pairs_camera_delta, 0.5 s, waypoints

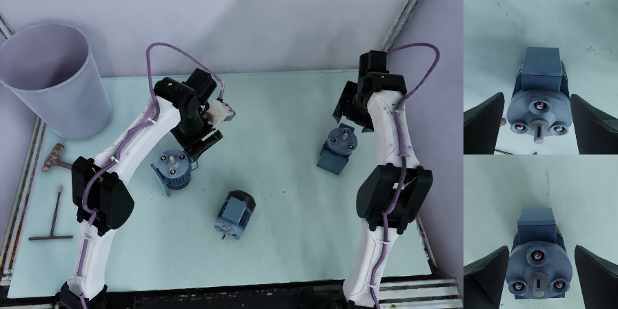R 345 -91 955, 20 10 98, 89 40 -22, 68. L -117 -19 912, 11 33 94, 59 74 -33, 67. Camera 926, 2 -47 -88

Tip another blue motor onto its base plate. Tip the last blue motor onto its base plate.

R: position x=-3 y=-12 z=+16 rotation rx=+1.7 ry=-3.0 rz=+0.1 grip=-1 | L: position x=+2 y=+0 z=+3 rotation rx=+0.0 ry=+0.2 rz=+0.0 grip=+1
